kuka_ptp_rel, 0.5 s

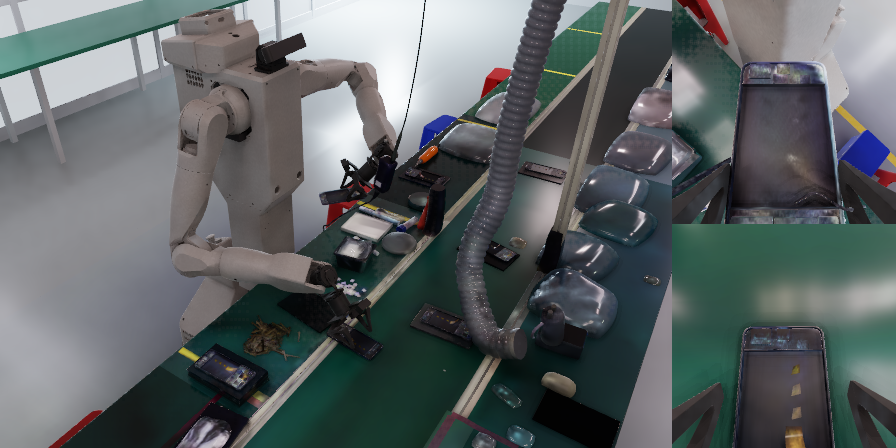R joints 2 -22 16 101 -43 -45 -32, 575 -247 35, 67 -6 -74, -9 -100 1, 89. L joints -1 78 -32 -127 11 -7 79, 220 229 178, -51 -45 -73, -72 69 7, 75. Camera 1213 -1355 1318, -45 69 -56, 84 55 0

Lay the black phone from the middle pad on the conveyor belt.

R: PTP_REL {A1 0.18, A2 -2.00, A3 2.75, A4 -1.33, A5 -2.41, A6 3.57, A7 -0.62}
R: GRIP(54.3)
L: GRIP(53.9)
